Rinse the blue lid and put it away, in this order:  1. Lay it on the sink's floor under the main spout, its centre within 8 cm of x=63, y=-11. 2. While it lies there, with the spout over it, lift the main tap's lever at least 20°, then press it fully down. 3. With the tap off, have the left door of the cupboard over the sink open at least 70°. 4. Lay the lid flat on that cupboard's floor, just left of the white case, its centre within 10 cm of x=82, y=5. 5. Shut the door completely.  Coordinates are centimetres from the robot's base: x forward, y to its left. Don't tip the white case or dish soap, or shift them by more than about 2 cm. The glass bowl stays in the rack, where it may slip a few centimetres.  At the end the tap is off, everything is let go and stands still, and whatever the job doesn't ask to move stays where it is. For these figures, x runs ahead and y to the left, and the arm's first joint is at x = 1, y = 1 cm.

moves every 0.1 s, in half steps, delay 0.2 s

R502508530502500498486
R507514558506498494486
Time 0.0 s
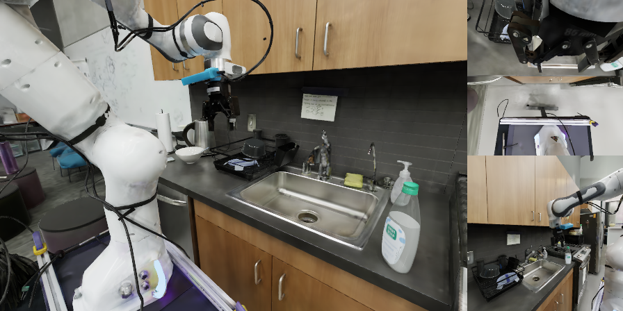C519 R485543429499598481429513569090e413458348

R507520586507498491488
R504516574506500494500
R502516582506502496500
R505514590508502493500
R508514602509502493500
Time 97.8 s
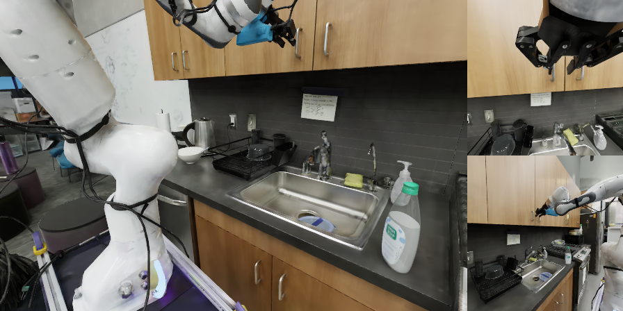C519 R549474472566549557436497577044e438456344

R544464551499496492500
R542462545499496490500
R537460541499498490500
R535458539499498492500
R533458540499498492500
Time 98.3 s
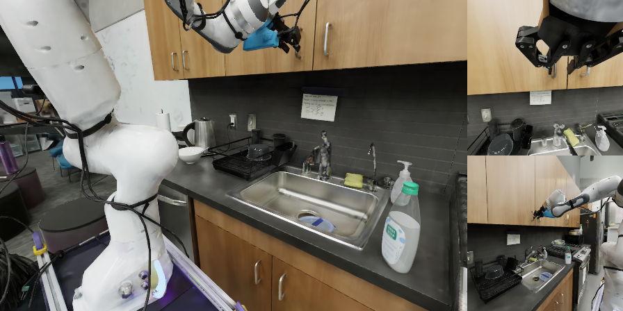C519 R554477476566549557436498577044e441455351

R533458540499498492500
R533458540499496492500
R529458536501496492500
R525454532501496490500
R520452528499498490500
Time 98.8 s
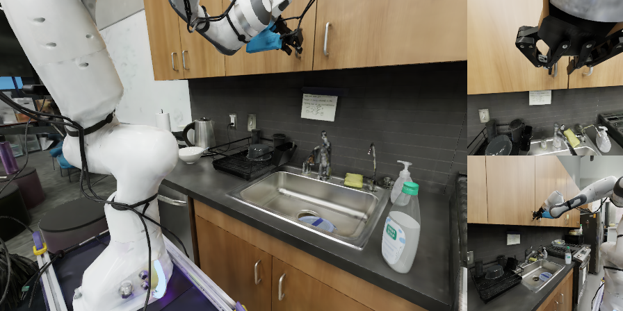C519 R557479479566550556436497577044e442455354

R518452527499498490500
R518450525499498490500
R518452525499498490500
R516454525499498492500
R514460519502498494500
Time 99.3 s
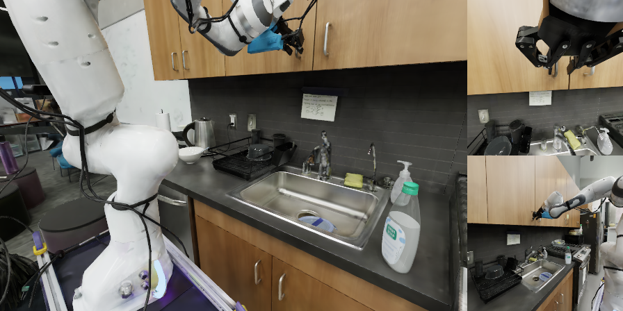C519 R558478480566549557436499577044e443454355

R509468513
R504480504
R500490498
R498498496
R498502494
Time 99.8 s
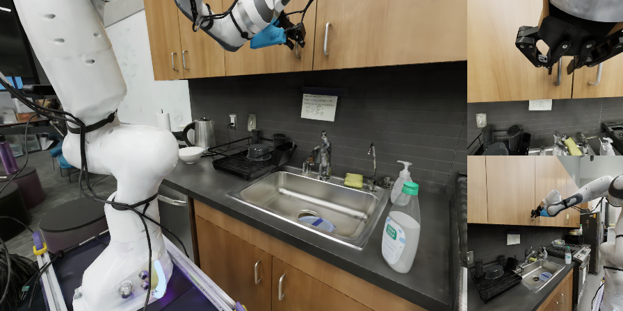C519 R560472483567547557435500576044e444454358

R498504494
R498504494
R498504494
R498504494
R498504494
R498504494
R498504494
R498504494
R498502496
R498500496
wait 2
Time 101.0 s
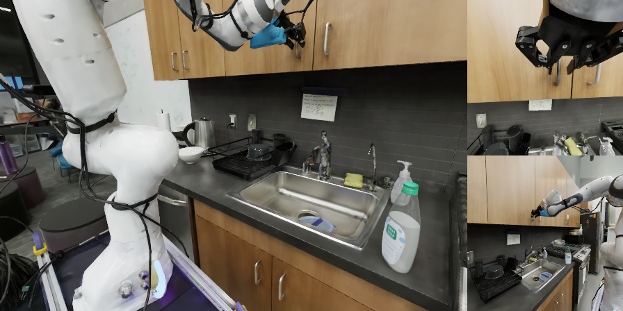C519 R560473482567547557435500576044e444454358

hold
hold
hold
R500502502500502500460
R502506500498502500460
R500504500498502500460
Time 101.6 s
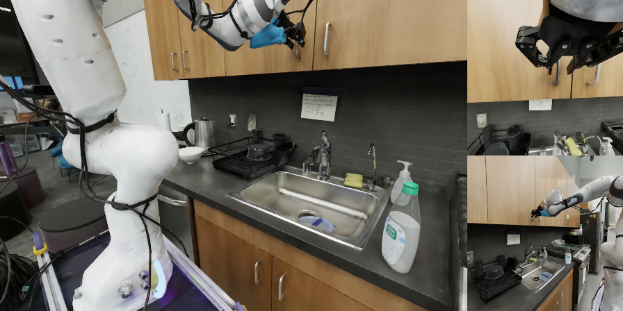C519 R559473482567547558435500576041e443454358

R500504498500502500469
R496502496500502500480
R495502490500504500490
R478502474500506500490
R461502459500510500490
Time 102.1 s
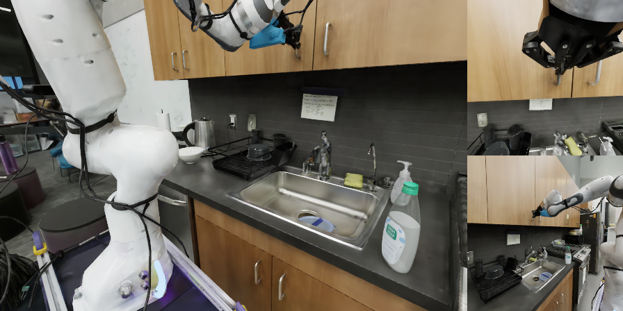C519 R559473482567547558435500576010e442454356

R442502446500512500490
R429502439498514500490
R421502436498514500490
R419502436498516500490
R415502441500516500490
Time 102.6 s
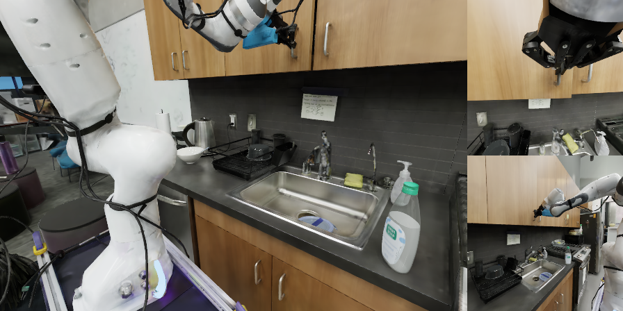C519 R551473476570547554439500579010e436455351

R415502444500516500490
R416500448500514500490
R416500452500514500490
R414500457502514498490
R413500461502516498490
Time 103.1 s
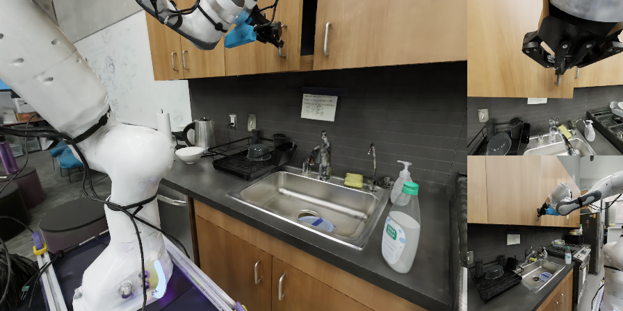C519 R536473466573548548445500583010e424458340

R413500463502516498490
R413500465502516498490
R413500471502514498490
R414500475502514498490
R412500477502514498490
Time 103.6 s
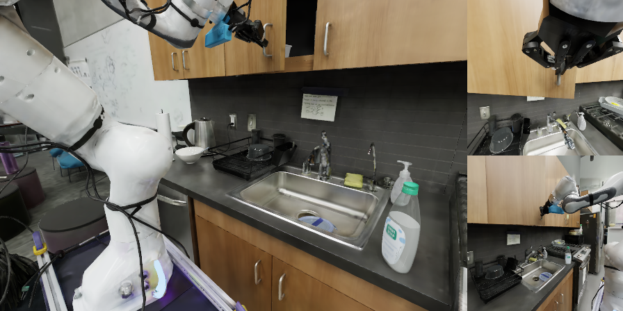C519 R521473460577548543451501587010e415464332

R412500479502516498490
R412500483504516498490
R411500487504514500490
R413500491504514500490
R413500493504514500490
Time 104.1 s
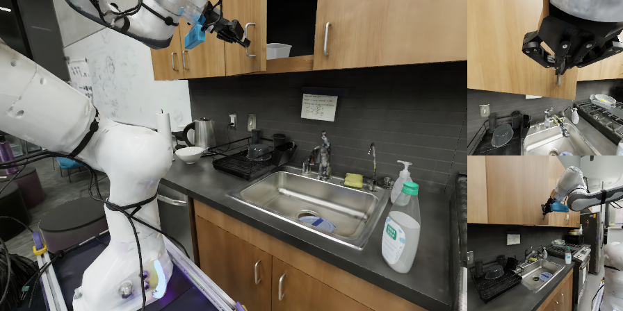C519 R507473456580547537457502590010e408468327

R413500497504514500490
R414500501504514502490
R412500503504514502490
R412500505504514502490
R414500509502516502490
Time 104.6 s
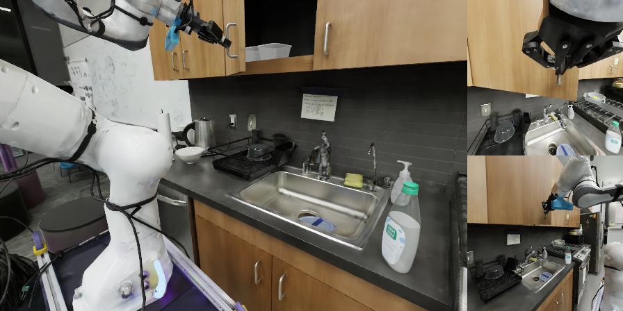C519 R490473455583546531464502593010e402473324

R415500513502516504490
R415500515502516504490
R417500517502516504490
R419500520502516504490
R422500524502518504490
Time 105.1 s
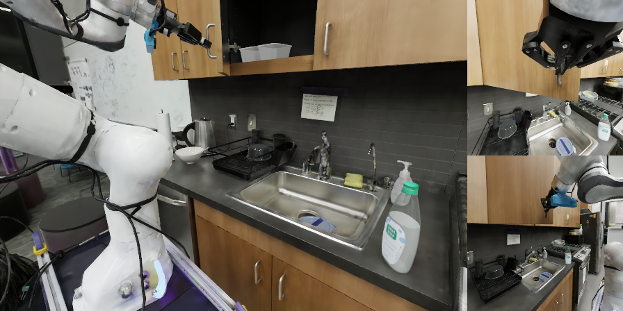C519 R476473456585546527469502595010e398475325

R422500526502518506490
R422500528502518506490
R420500534502518506490
R421500536502518506490
R419500541502518506490
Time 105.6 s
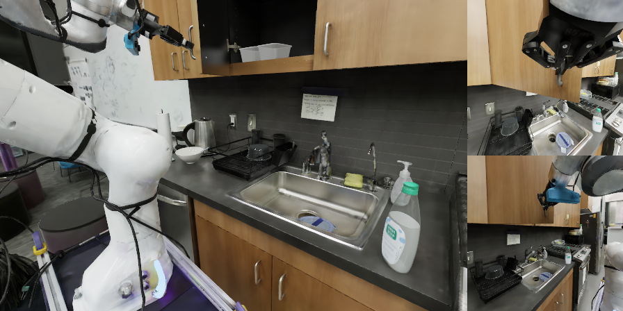C519 R461473460587545521476501597010e394474330

R419500543502518506490
R423500544502516506490
R431500544503514508490
R443500541503512508490
R460500533503510508490
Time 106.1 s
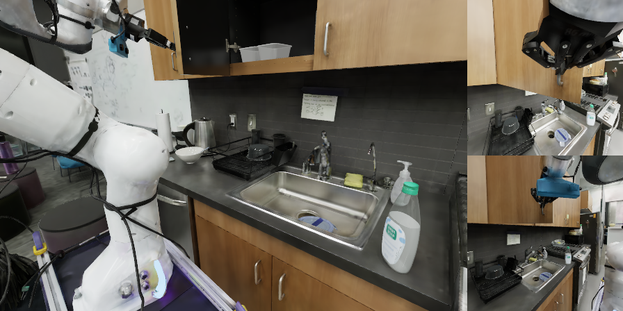C519 R447473465589544514484502599010e391472339

R468500531503510508490
R472500528503508508490
R472500528503508508490
R474500528503506508490
R474500528503506508490
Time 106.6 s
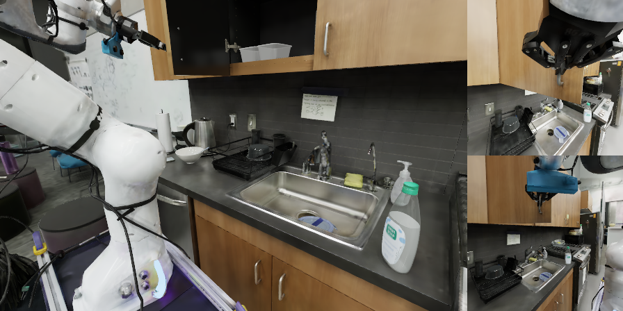C519 R442473468589544510487502599010e390470344

R474500528503506508490
R474500528503504508490
R478500526505504508490
R484500523505504508490
R487500519505502508490
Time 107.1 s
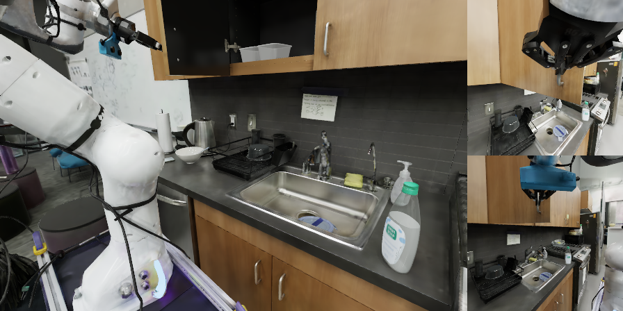C519 R439473470589544509489502599010e389470347

R491500517505502508490
R493500517505502508490
R493500517505502508490
R495500516505502508490
R497500514502502506490
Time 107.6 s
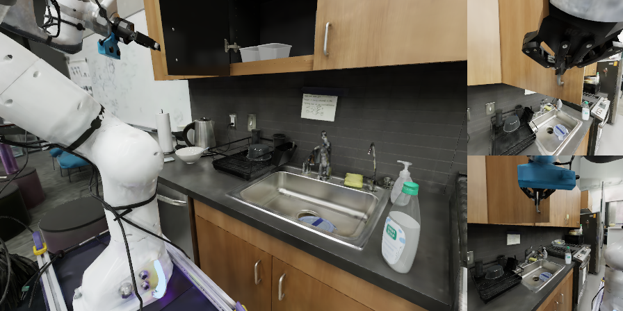C519 R438473471589545508490502599010e390469349

R501500512
R505500510
R507500508
R507500508
R509500507
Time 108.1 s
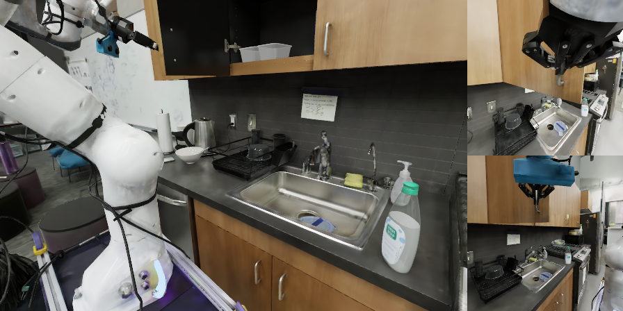C519 R437473471588547508491501600010e391468351

R509500507
R509500507
R509500507
R509500507
R509500507
R507500508502500500518
R505498508502500500518
R478486504502500500518
R452466496502500498508
R449462488
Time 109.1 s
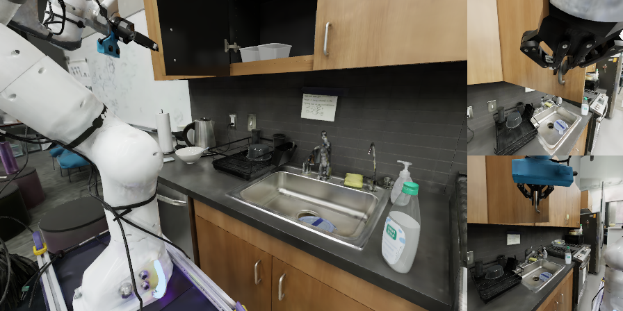C519 R436474473587549508490501600028e392467351

R452478456502498500500
R464500427500498504500
R475512412498498506500
R492524396499496508500
R505534387499494508500
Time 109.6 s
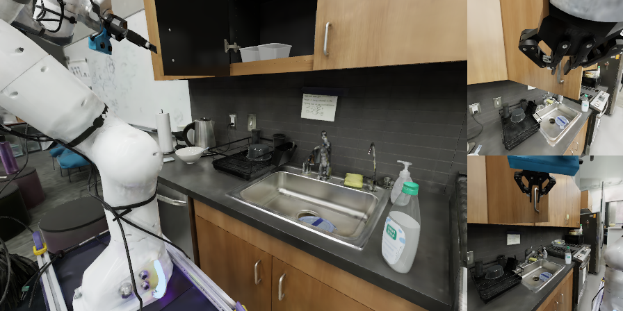C519 R428474470583554510488500599028e393467348

R517542380497494508500
R520532398498494504500
R531536405498492504500
R541540408498492506500
R551550406497490508500
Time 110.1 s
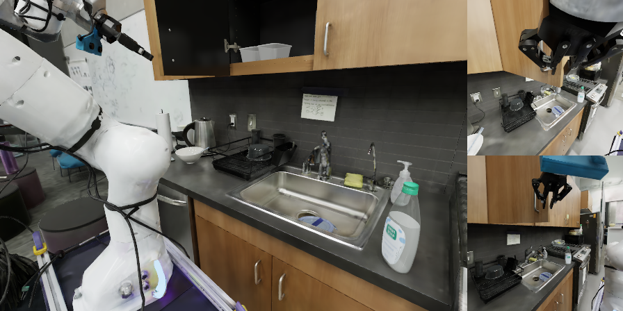C519 R428481457578561511486500599028e396469337

R546538420498490506500
R554542427498488506500
R561546433498486506500
R573554432497486508500e519560404
R562544441498488506500e514556419
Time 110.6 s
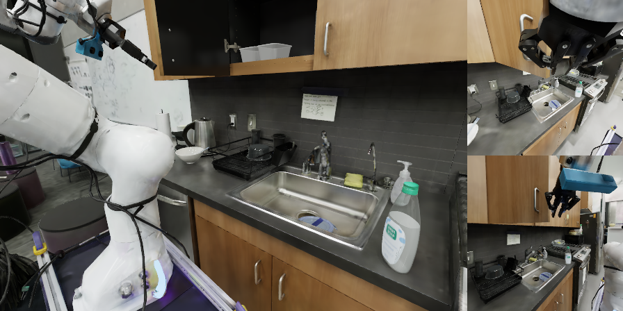C519 R435491447573568511483503598028e400474325

R566546445498486506500
R570548446498486506500
R580556448497484508500
R566546453498486506500
R567548455498486506500
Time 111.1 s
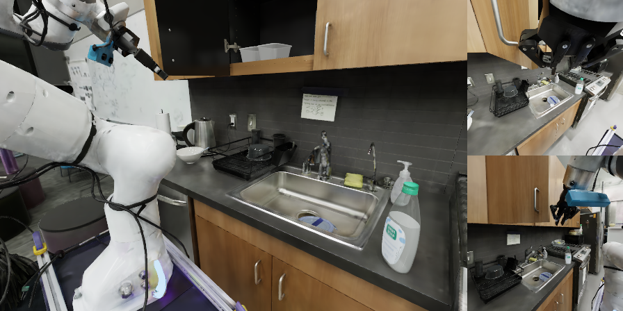C519 R445499441568572511480504598028e403477318

R569550454498484506500
R579556454496484506500
R567546459498484504500
R569548458498484502500
R573550458498484502500
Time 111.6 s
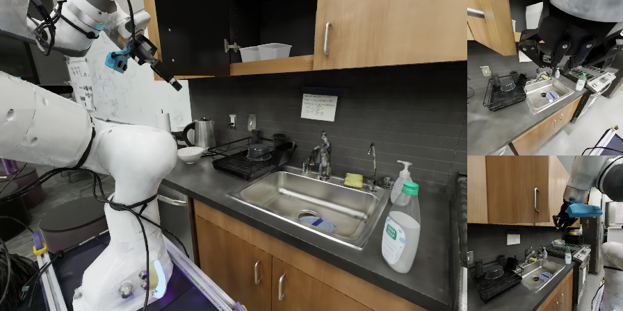C519 R456508437562578511476505597028e406480312

R581556457496482502500
R567546463498484502500
R567550465496482502500
R570554468496482502500
R576562470494480502500
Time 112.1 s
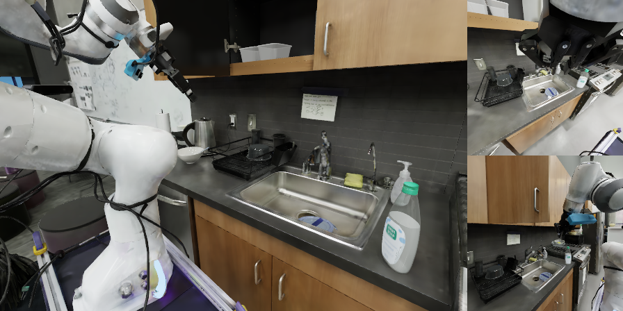C519 R469517432556582511472507596028e408483309

R562552473496482500500
R563556479496480500500
R565558485494480498500
R575566486492478501500
R561556487492482499500
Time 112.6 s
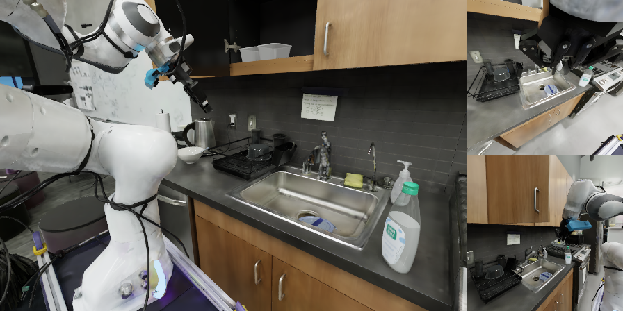C519 R480527430552584511466508594028e411482308

R562560497492480499500
R563562505490478499500
R569572511488476499500
R555562508490480499500
R553564516488478499500
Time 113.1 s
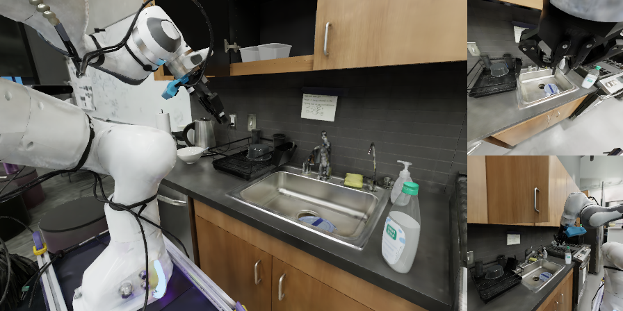C519 R491535430550586511460511591028e412478312

R554564524488476497500
R559570529486474497500
R546560522488478497500
R546562528486478497500
R549558536486476495500
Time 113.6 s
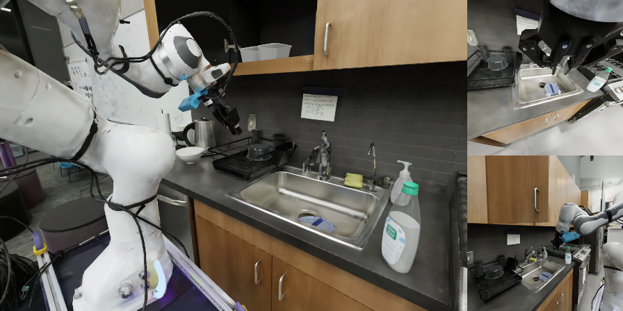C519 R501546434549587510453516587028e417468323

R556560546485474493500
R545548539488476495500
R545552541486476495500
R548552546486474495500
R552558552483472493500
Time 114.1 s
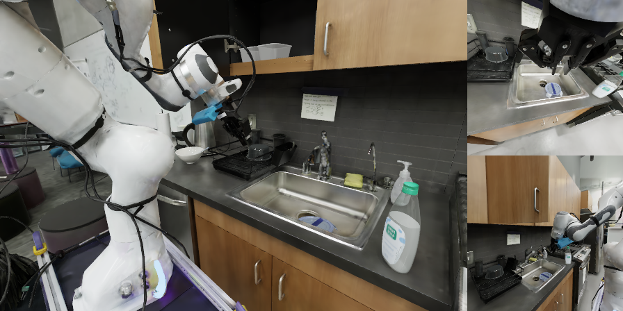C519 R509557441549587508447522582028e424459339

R544546543487476493500
R546550545486476495500
R548550546487476493500
R552554552485474493500
R542544543489478493500
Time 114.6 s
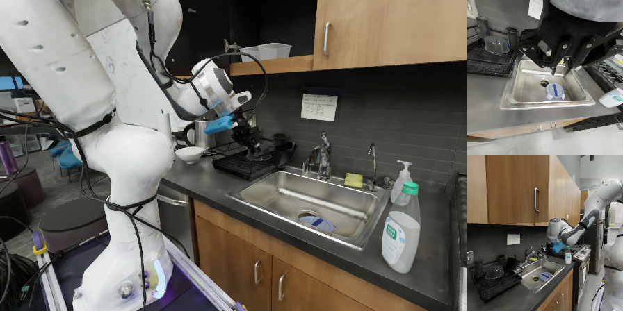C519 R519568449550587506439530574028e434454358

R542546547490478495500
R544548549489476493500
R550552554487476493500
R540540545489478493500
R542546545490480495500
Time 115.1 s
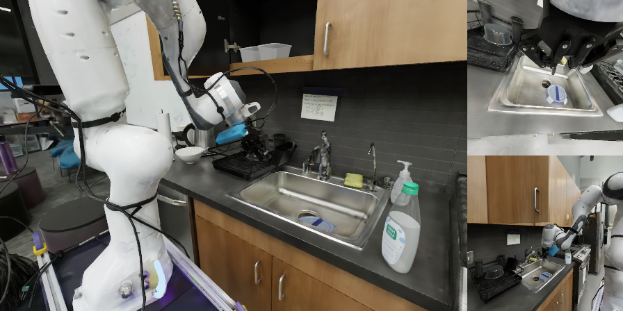C519 R527578456551586504433536565028e445455374

R544550545490480495500
R548554546490480495500
R539542539492482495500
R539548533492486495500
R538554529490488497500
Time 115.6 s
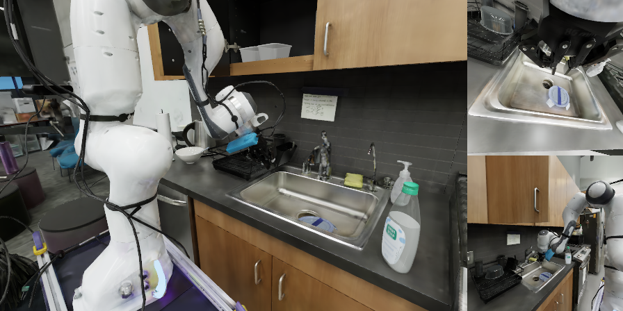C519 R535589463550586501430540559028e454459388

R542562529490492497500
R534548525492492497500
R534554519492496497500
R533558515492498499500
R535566511492502499500
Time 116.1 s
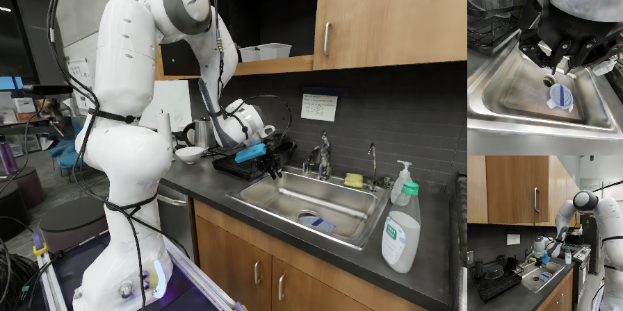C519 R541603466549587495429543556028e463467400

R529548510492502499500
R529552510492504499500
R529554510492506501500
R531558510490506501500
R527546508490504499500
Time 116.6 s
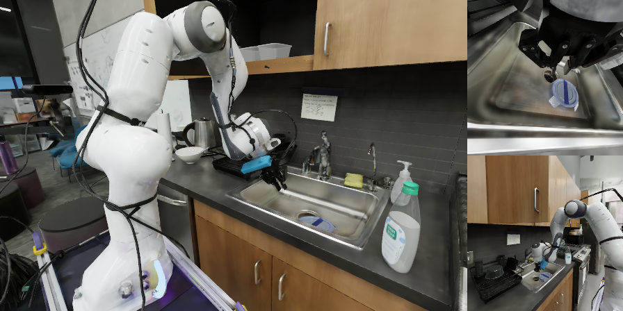C519 R547617466546588489431544558028e470476409

R523540510490504499500
R519532511492502499500
R517522511492502499500
R517514511492500499500
R515508509494500498500
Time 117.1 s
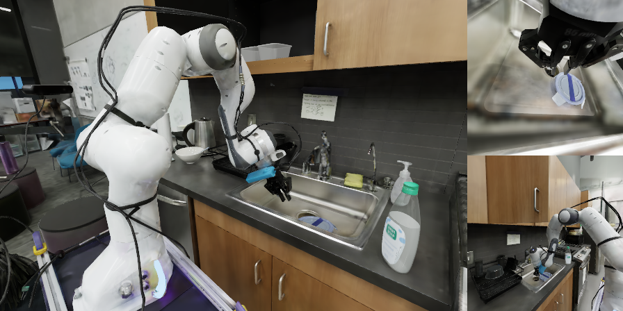C519 R551629466544588483434545560028e475485415

R511500509494498498500
R509496507494496498500
R507492508494496498500
R507490508494496498500
R507490508494496498500
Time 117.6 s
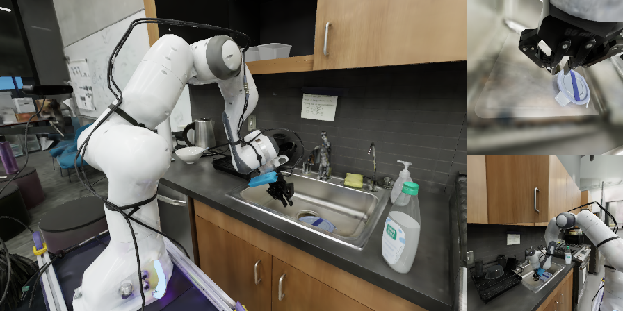C519 R553634466543588480436545562028e478490418

R504486506494494498500
R502482506494494498500
R500476506494492498500
R500472506494492498500
R498470506496492498500
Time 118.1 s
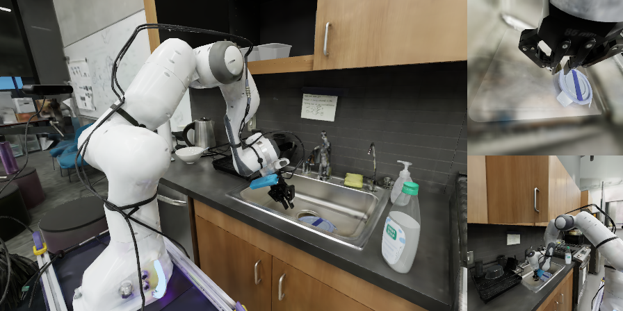C519 R554636466543588479436545562028e479492419

R498470506496492498500
R498472504496492498500
R496474500496494498500
R496480498
R494486496
